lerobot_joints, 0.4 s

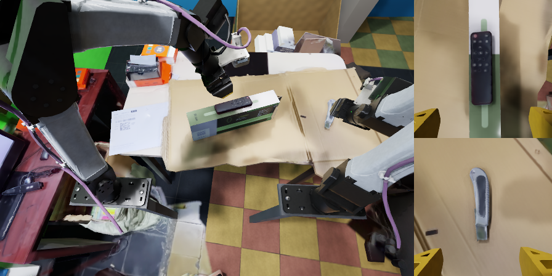R joints -31 104 26 29 -4 -4, 304 -448 161, 59 -27 -76, -42 -91 0, 56. L joints -38 106 76 -36 15 30, 315 -18 286, 15 -45 -88, -94 -33 1, 65. Camera -84 -2 742, 43 5 -90, 5 -100 -3
{"right_j1.pos": -31.0, "right_j2.pos": 104.1, "right_j3.pos": 25.8, "right_j4.pos": 28.9, "right_j5.pos": -4.0, "right_j6.pos": -4.4, "right_grip.pos": 60, "left_j1.pos": -37.7, "left_j2.pos": 106.1, "left_j3.pos": 76.3, "left_j4.pos": -35.7, "left_j5.pos": 15.5, "left_j6.pos": 29.5, "left_grip.pos": 70}

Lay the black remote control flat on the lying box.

{"done": true}
